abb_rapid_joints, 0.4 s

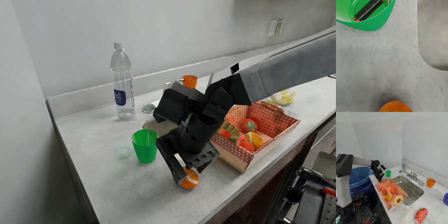R joints 37 109 79 -41 13 35, 323 227 41, 39 1 -92, 0 -100 -1, 70. Camera 87 469 418, 69 -51 -50, -59 -81 1
MoveAbsJ [37.0,108.9,79.4,-41.4,13.1,35.0], vmax, fine, tool0;
g_MoveTo 69.7;

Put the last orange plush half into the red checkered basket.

MoveAbsJ [36.8,111.1,77.8,-38.0,13.2,34.3], vmax, fine, tool0;
